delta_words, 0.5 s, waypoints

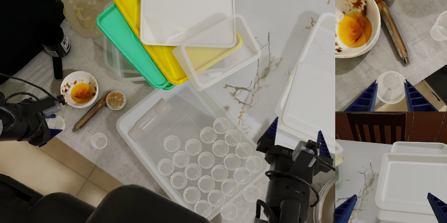R 311 900 176, 30 28 91, 95 1 -31, 103. L -300 1023 211, 42 89 19, 41 -1 -91, 41. Camera 1065, 0 97 23, 100 0 0

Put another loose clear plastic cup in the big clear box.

L right 90 up 68 away 25 cw 1 tipright 1 close 3
